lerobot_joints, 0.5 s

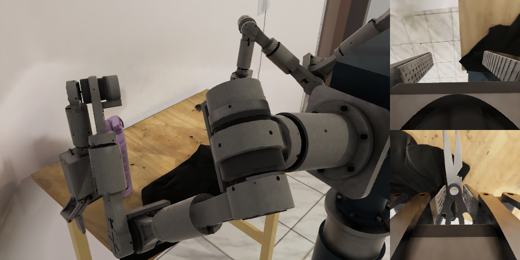R joints -47 101 81 -97 26 124 24, 404 -83 93, 2 13 -99, 36 -92 -11, 32. L joints 43 92 -98 -108 -23 150 -28, 371 430 110, -2 0 -100, -3 -100 0, 81. Camera -205 710 750, 58 -60 -55, -72 -70 0
{"right_j1.pos": -46.8, "right_j2.pos": 100.7, "right_j3.pos": 80.7, "right_j4.pos": -97.0, "right_j5.pos": 26.1, "right_j6.pos": 124.5, "right_j7.pos": 24.4, "right_grip.pos": 40, "left_j1.pos": 42.9, "left_j2.pos": 92.4, "left_j3.pos": -98.4, "left_j4.pos": -108.0, "left_j5.pos": -22.9, "left_j6.pos": 150.4, "left_j7.pos": -27.9, "left_grip.pos": 100}

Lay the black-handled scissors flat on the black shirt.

{"right_j1.pos": -34.8, "right_j2.pos": 103.2, "right_j3.pos": 60.6, "right_j4.pos": -85.6, "right_j5.pos": 37.9, "right_j6.pos": 117.0, "right_j7.pos": -1.7, "right_grip.pos": 0, "left_j1.pos": 42.9, "left_j2.pos": 92.4, "left_j3.pos": -98.4, "left_j4.pos": -108.0, "left_j5.pos": -22.9, "left_j6.pos": 150.4, "left_j7.pos": -27.9, "left_grip.pos": 100}
